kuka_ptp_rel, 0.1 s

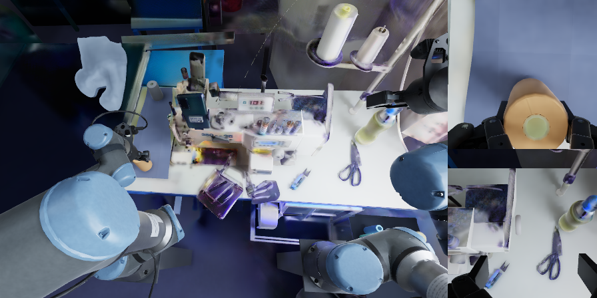R joints -72 -54 -113 -78 81 15, 368 -395 448, 46 -2 -89, -1 -100 2, 88. L joints -57 -84 -148 -29 85 28, 364 384 76, 17 1 -99, 7 -100 0, 52. Camera 14 -31 929, 43 7 -90, 4 -100 -6

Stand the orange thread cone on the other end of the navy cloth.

R: GRIP(87.6)
L: PTP_REL {A1 0.00, A2 -0.13, A3 -0.07, A4 0.21, A5 0.00, A6 0.00}
L: GRIP(36.4)
